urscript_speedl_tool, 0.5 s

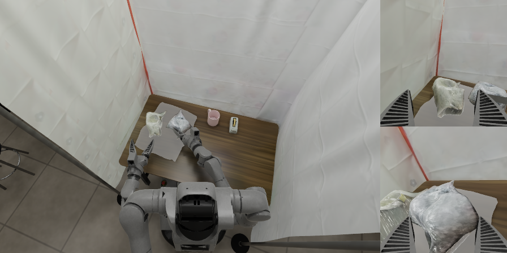R -53 1293 687, -39 45 80, 91 33 26, 119. L -286 1184 541, 6 21 98, 99 -11 -4, 119. Camera 1375, 0 88 48, 100 0 0

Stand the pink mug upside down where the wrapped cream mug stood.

speedl(in_tool([0.021, -0.006, -0.048, 0.09, -0.07, -0.04]), a=5) # right
rq_move(0) # right
speedl(in_tool([0.000, 0.000, 0.000, 0.00, 0.00, 0.00]), a=5) # left
rq_move(1) # left
